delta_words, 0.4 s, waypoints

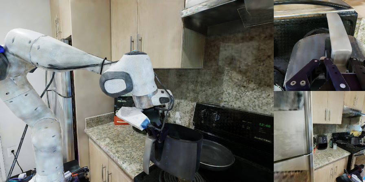R 79 275 491, 24 95 18, -59 0 81, 30. Camera 569, 0 15 99, 100 -1 0

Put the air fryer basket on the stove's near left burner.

R right 33 down 29 near 12 tipaway 3 ccw 1 tipright 4 close 30
